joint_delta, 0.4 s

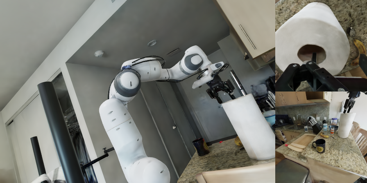R joints -2 -6 0 -104 1 109 -3, 576 -15 286, 18 0 -98, 0 100 0, 74. Camera -198 -590 347, 45 87 20, 85 -35 -39

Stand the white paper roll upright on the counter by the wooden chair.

R500480500426499572499460
